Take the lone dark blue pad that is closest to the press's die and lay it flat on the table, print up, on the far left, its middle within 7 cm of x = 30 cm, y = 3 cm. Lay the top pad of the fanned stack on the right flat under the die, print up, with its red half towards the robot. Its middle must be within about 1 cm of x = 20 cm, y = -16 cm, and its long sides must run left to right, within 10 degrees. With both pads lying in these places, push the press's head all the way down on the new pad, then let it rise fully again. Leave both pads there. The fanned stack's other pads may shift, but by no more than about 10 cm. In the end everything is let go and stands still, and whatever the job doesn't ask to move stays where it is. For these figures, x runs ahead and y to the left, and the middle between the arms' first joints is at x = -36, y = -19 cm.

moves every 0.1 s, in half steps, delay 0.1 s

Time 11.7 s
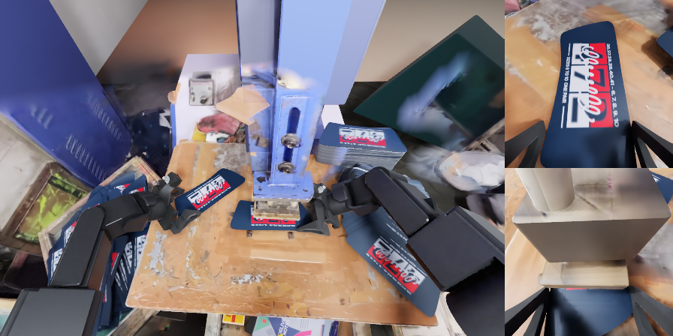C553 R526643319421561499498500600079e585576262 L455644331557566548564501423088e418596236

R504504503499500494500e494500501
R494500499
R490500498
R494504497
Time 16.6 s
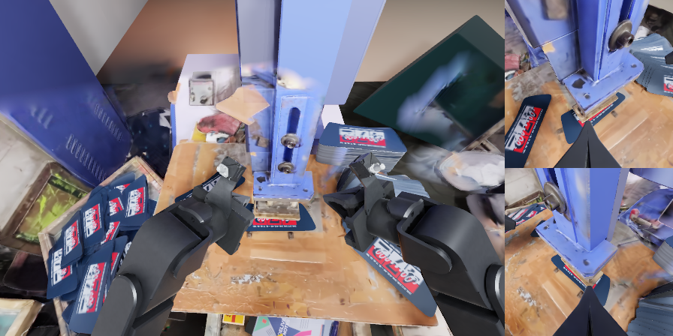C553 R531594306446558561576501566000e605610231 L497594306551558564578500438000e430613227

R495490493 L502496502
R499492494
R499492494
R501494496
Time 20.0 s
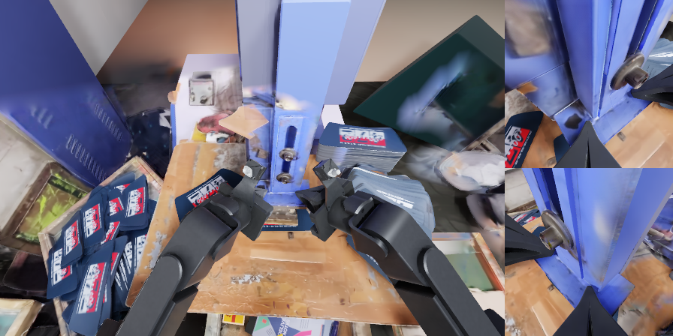C553 R521604315443552564574498568000e600611233 L505604316552552568578502438000e433612230

R507550495489502494500 L497554491487498504500
R507544497490502496500 L499550492487500504500
R507540497490502496500 L499544494489500504500
R507534497492502497500 L499538494491498503500
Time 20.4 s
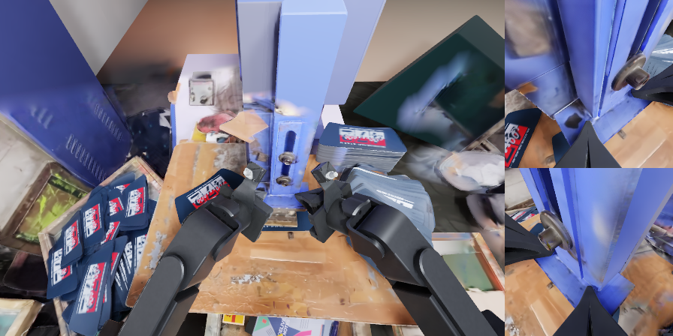C553 R521607315443553563574499568000e600611233 L505607316552553567578502438000e433613229

R507530497492502497500 L499534494491498503500
R507530497492502497500 L499534492491500503500
R507528497492502497500 L499534494491500503500
R507530497492502497500 L499534494491500503500
R507528497492502497500 L499534494491498503500
R507528497492502497500 L499534494491498503500
R507528497492502497500 L499534492491500503500
R507528497492502497500 L499534494491500503500
R507528497494502497500 L499534494491500503500
R507528497492502497500 L499534494491498503500
R507502497492502497500 L499506494491498503500
R505474497492502497500 L499480494491500503500
R506448499 L499452494
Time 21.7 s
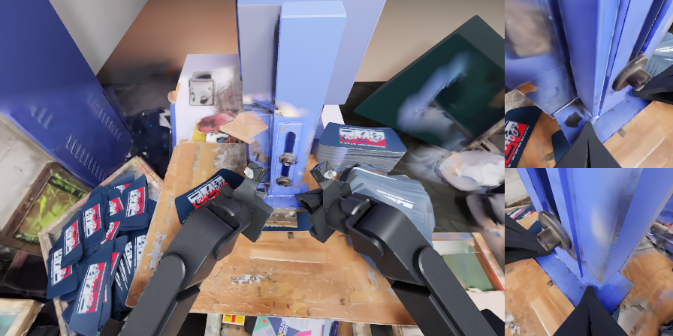C553 R522607314445558561574500567000e599610234 L505607315550558564578501438000e433612230

R502422502 L502428498
R502400498507500505514 L500402498509500495514
R505388493511500506509 L497392491509500495509
R520378475513498506538 L482384471511502494538
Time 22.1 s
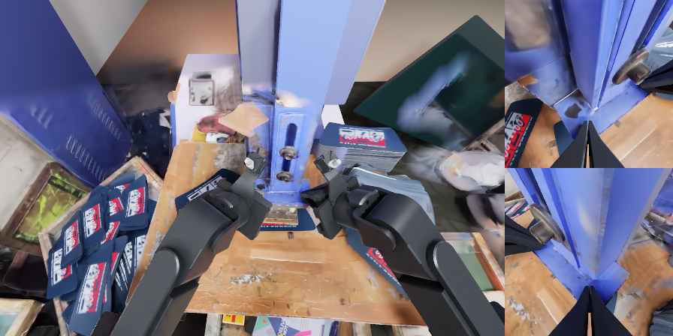C553 R524601313448562558575501566005e600608236 L504602313548562561579499438005e433610233

R533376457513498508530 L469376456513502494530
R549376449515500506540 L454376448515500496540
R549378447515498505534e562452508 L450372447517500495534e430444509
R525406468515498505522e545458511 L473404467517502495523e444452511
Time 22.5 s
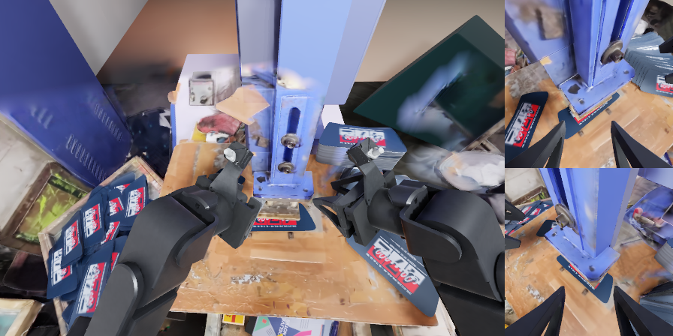C553 R531586304446561558575504566056e604605237 L497587304550563560579495438054e429607234

R512442488516500499507 L483440489520500503508
R489472492508498503500 L511468496511502498500
R485478490506496503500 L513472494509504497500
R485478492508496503500 L513470494509504497500
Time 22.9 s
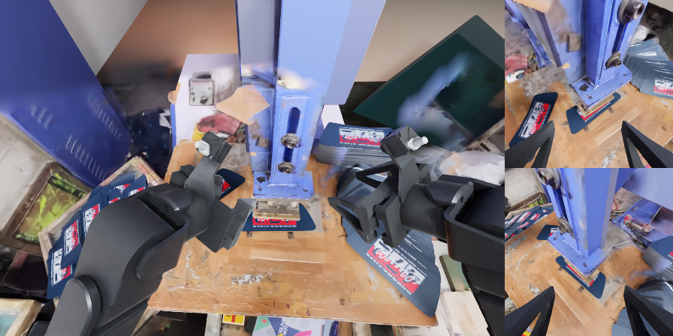C553 R535579303447560561576500565069e610600237 L493580303549560563580499439069e422602234

R485476492508496503500 L511472494509504497500
R491482492506498503500 L511474496507502497500
R496486497 L506480499505502497500
R500492500 L504486501
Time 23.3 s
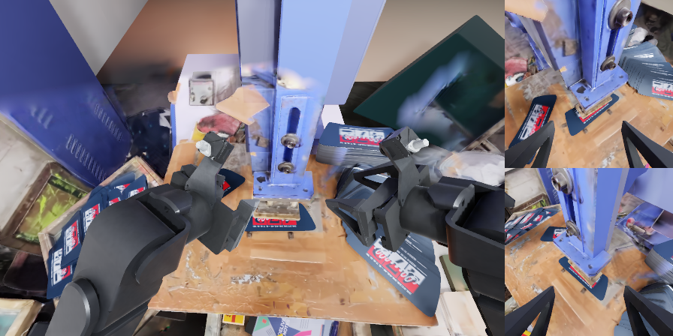C553 R534577301446558561575500567069e609601238 L494578302550558564579500438069e422602234

R500494502 L500496500
R500496502
hold
hold
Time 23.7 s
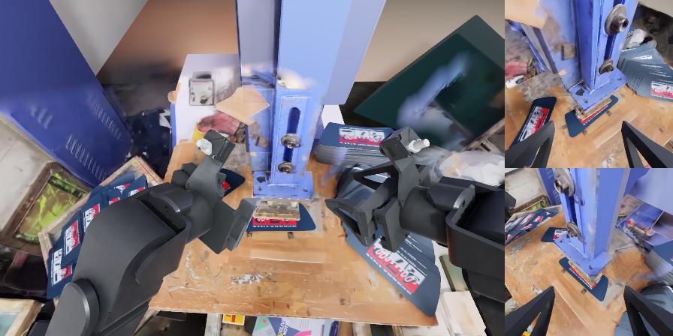C553 R533577301446558561575500567069e609601238 L494577302550558564579500438069e423601235

hold
hold
hold
hold
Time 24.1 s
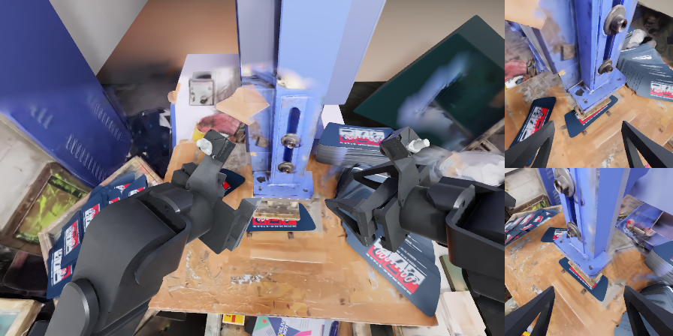C553 R533577301446558561575500567069e609601238 L494577302551558564578500438069e423601235

hold
hold
hold
hold
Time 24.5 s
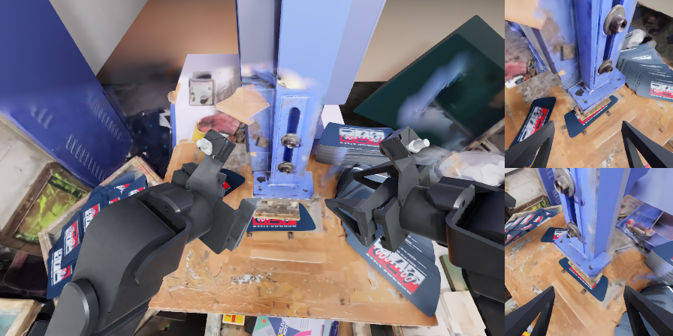C553 R533577301446558561575500567069e609601238 L494577302551558564578500438069e423601235

done
